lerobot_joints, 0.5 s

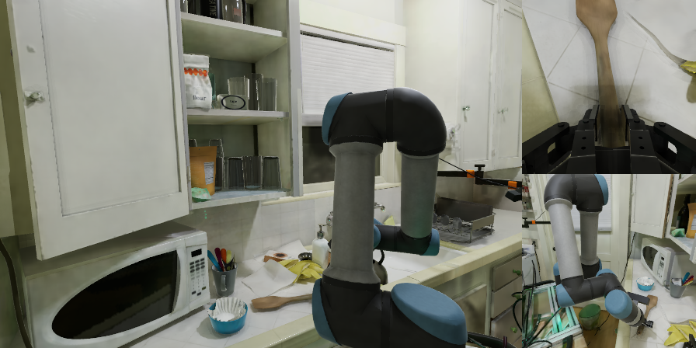R joints -275 -74 134 -132 -54 -127, 249 -373 33, 60 19 -77, 42 -90 11, 23. Camera 93 556 526, 38 -92 -9, -93 -37 -3
{"j1.pos": -274.7, "j2.pos": -74.1, "j3.pos": 133.6, "j4.pos": -132.2, "j5.pos": -54.1, "j6.pos": -127.5, "grip.pos": 27}

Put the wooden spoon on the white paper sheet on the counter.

{"j1.pos": -274.6, "j2.pos": -73.7, "j3.pos": 133.4, "j4.pos": -132.0, "j5.pos": -54.3, "j6.pos": -127.3, "grip.pos": 52}
